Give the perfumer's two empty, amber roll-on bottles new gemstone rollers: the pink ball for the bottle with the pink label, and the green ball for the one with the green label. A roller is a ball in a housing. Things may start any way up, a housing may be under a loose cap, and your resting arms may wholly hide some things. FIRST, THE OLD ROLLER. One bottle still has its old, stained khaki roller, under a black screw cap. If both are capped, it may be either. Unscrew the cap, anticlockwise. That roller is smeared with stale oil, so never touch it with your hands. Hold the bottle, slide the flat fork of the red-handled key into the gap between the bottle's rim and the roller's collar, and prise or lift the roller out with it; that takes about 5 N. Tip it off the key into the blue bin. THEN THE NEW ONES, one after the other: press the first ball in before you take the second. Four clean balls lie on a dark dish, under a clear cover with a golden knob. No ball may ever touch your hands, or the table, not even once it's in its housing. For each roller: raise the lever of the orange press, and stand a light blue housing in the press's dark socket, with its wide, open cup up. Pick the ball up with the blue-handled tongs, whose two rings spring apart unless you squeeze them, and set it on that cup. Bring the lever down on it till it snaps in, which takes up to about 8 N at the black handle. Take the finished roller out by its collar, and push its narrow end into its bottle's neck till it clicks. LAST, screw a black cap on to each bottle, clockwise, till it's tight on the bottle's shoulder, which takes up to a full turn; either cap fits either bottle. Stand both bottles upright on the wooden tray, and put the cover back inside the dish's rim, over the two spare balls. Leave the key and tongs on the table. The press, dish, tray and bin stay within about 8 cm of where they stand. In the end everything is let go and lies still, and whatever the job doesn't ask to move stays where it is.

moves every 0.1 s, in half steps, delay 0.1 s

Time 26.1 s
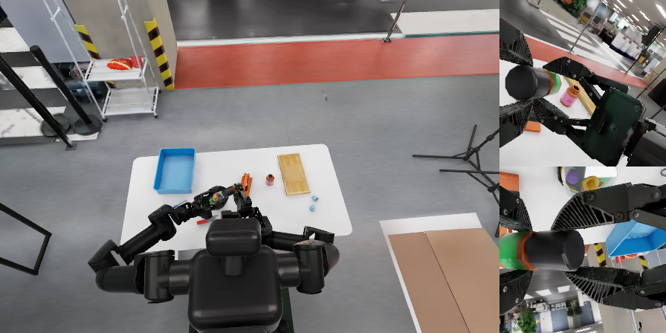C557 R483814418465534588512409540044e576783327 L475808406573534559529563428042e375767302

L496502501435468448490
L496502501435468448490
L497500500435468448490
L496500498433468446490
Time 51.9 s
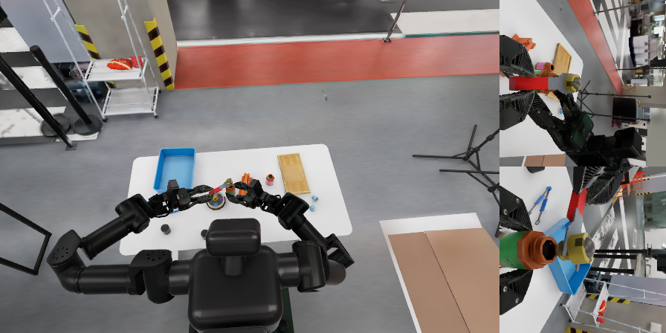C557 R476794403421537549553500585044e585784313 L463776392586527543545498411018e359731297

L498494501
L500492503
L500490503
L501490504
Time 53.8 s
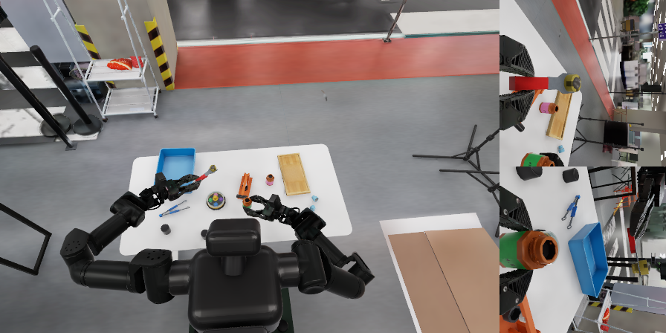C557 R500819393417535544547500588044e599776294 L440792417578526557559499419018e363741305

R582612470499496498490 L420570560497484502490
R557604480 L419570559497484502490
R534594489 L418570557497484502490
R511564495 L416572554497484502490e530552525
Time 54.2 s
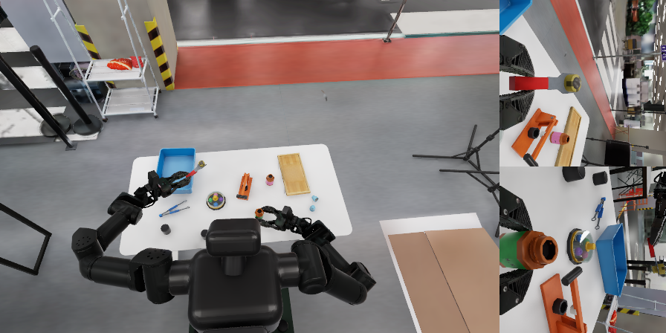C557 R511839388417536542545500589044e598777290 L424804429571527565567499426018e367748311

R506540501 L415570552498482501490e537554528
R501514504500500500517 L411570550497480500490
R500504503500500500517 L409572544497482502490
R501498504500500500515 L414574533493482505490
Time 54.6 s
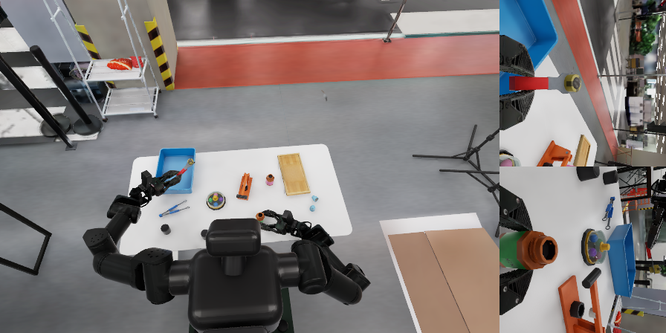C557 R512844388417536542546500589052e595779291 L408817439563529572575499434018e374757317

R501502502500500500508 L418574526490482507490
L450564515473490521490
L477556506458496534490
L502508510455502536490
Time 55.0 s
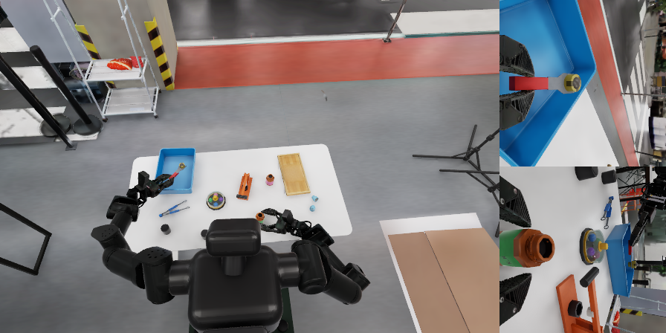C557 R512844389417536542546500589059e595779291 L396833442551551569581498441018e378757325

L514484512453502538490
L515466519455502536490
L516466520455502536490
L516472520460502530490
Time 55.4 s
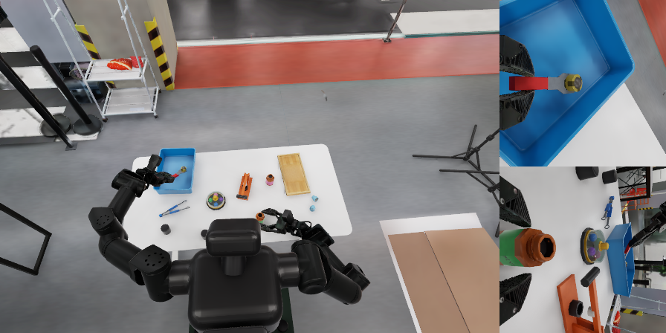C557 R512844389417536543546500589059e595779291 L398832443533583544581499441018e381745336

L508474519468502527490
L493476507481498518490
L493470500495498506490
L487472492e486496490
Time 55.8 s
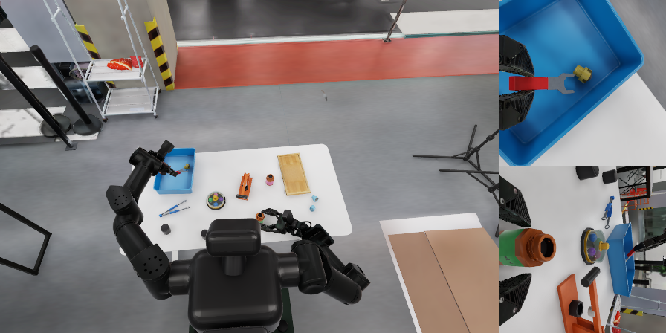C557 R512844389417536542546500589059e595780291 L399826445523592531581500441018e391738348

L493474493e486498490
L502486496
L499498496
L498502497
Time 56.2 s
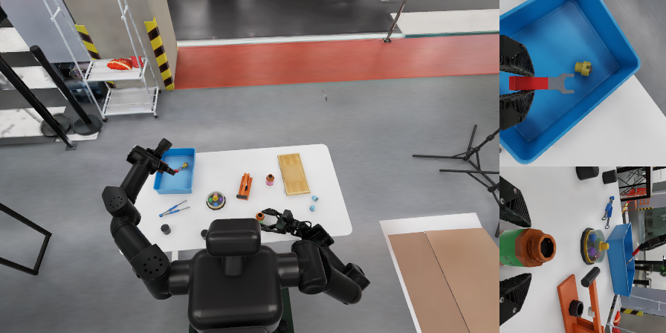C557 R512844389417536542546500589059e595779291 L398823444523592531581500441018e387738345

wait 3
R513494494 L499488498513500491490
R524486488 L499476498527500479490
R541468479 L500458483535502470490
R551452475 L514446471540506467490
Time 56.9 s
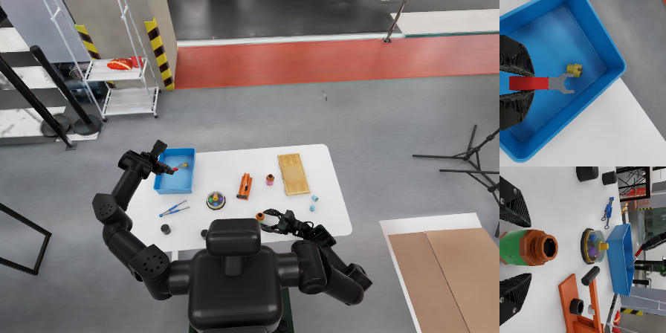C557 R516841386417536542546501589059e598776289 L399817444534582546581499441018e379739335

R547456477 L533446446527514479490
R538466481 L542456424510520490490
R518482487 L571466409507528493490
R507492495 L575482394505530494490
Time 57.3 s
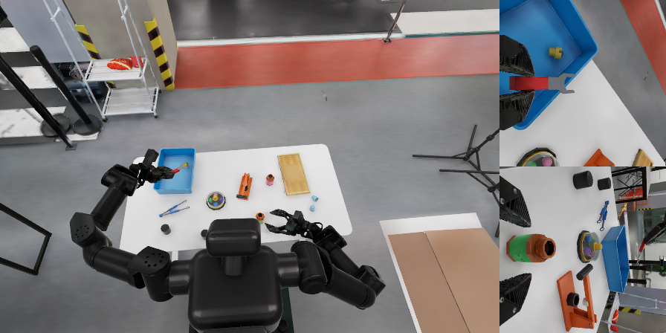C557 R523834383417536542546500589059e604769286 L407807431549570551572500431018e367738318

L579514382504530495490
L580532381503532493490
L576554381503530493490
L574560385503528493490
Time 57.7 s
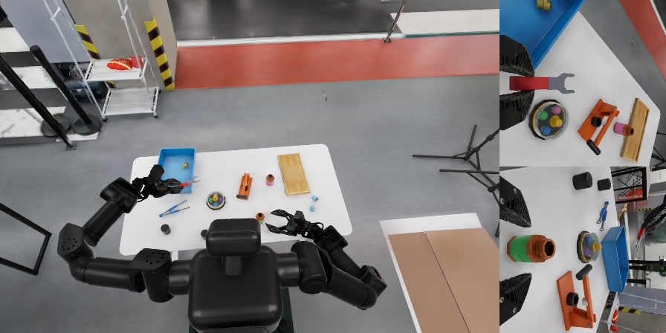C557 R523834383417536542546500589059e605769285 L422810410562566542556501417018e362736306

L567578390500528493490
L563588398498526494490
L555604408498522494490
L551610416498520494490e514556500
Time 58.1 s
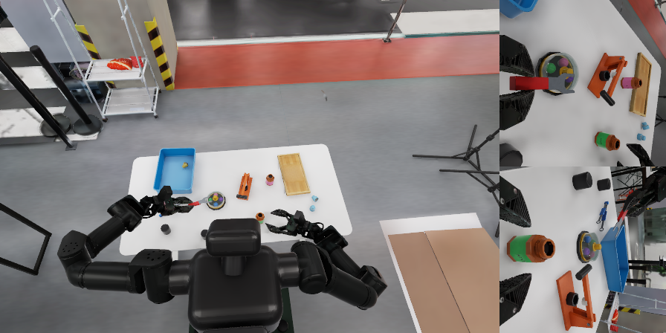C557 R523834383417536542546500589059e605769285 L435825391572562532540501408018e362740302

L534610437498514497490e519562503
L521600461498506497490
L507572483
L502552489
